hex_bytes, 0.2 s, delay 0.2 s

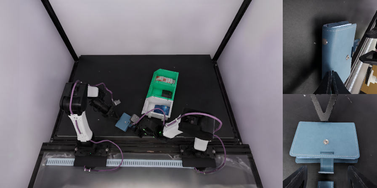R -68 924 331, -72 55 42, 50 -1 87, 46. L -168 936 379, 71 60 -37, 53 -80 -28, 0. Camera 965, -1 86 51, 100 2 0

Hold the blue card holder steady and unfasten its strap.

8058008048008008007878067FA7F0800800800FFF
